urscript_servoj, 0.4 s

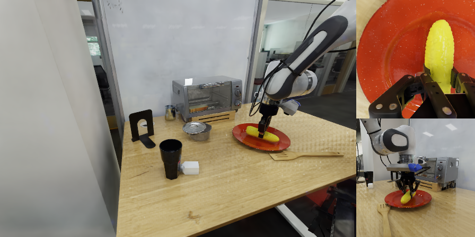R joints -12 16 -10 -134 5 151 -30, 480 -191 31, -1 0 -100, -6 100 0, 32. Camera 305 544 421, 66 -62 -42, -69 -72 -2
servoj([-0.2046, 0.2724, -0.1667, -2.3404, 0.0924, 2.6340, -0.5234])
rq_move(162)

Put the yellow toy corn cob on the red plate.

servoj([-0.2044, 0.2659, -0.1656, -2.3493, 0.0921, 2.6364, -0.5227])
rq_move(254)
